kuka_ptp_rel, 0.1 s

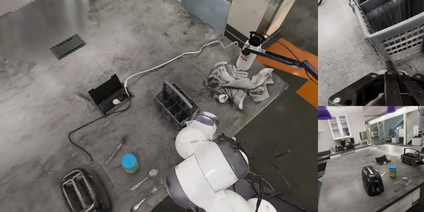R joints -3 33 -42 -141 142 135 62, 371 -380 45, 66 -31 -69, -67 -65 -35, 0. Camera 274 85 1219, 20 -42 -89, -91 -42 -1

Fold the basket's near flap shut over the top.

PTP_REL {A1 0.95, A2 -0.67, A3 -0.01, A4 -0.12, A5 0.62, A6 0.91, A7 -0.09}
GRIP(0.0)
